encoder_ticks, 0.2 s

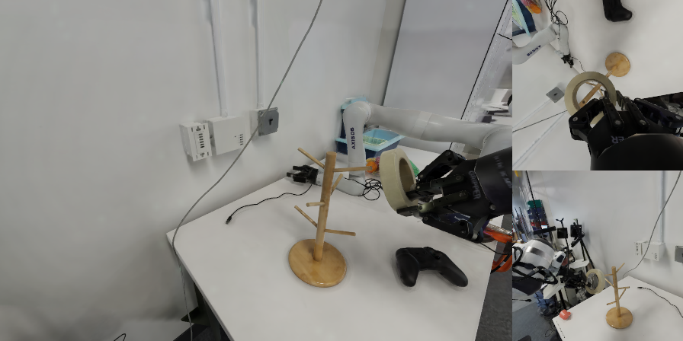R joints -9 -10 16 -149 -107 169 69, 511 87 305, 71 -14 -69, -44 69 -58, 22. Camera 442 469 525, 70 -55 -44, -63 -78 -3
1944,1934,2231,355,832,3972,2828,22

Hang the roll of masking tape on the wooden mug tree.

1948,1936,2235,365,827,3949,2835,0
